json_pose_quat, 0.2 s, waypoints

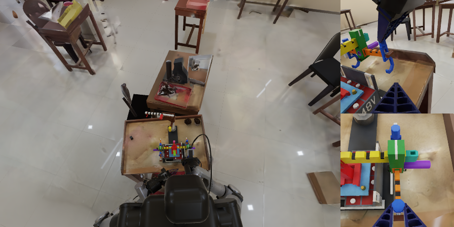R 354 -111 163, 67 1 -74, 1 -100 0, 15. L 271 -20 138, 50 -86 -9, -86 -50 -10, 0. Camera 51 19 1338, 50 -1 -87, -4 -100 -2
{"right": {"position": [0.354, -0.111, 0.163], "rotation": [0.003, -0.933, -0.004, -0.360], "gripper": 0.015}, "left": {"position": [0.271, -0.020, 0.138], "rotation": [0.306, 0.620, -0.398, 0.603], "gripper": 0.000}}

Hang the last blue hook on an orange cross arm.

{"right": {"position": [0.359, -0.111, 0.163], "rotation": [0.005, -0.932, 0.001, -0.362], "gripper": 0.000}, "left": {"rotation": [0.305, 0.619, -0.398, 0.604]}}
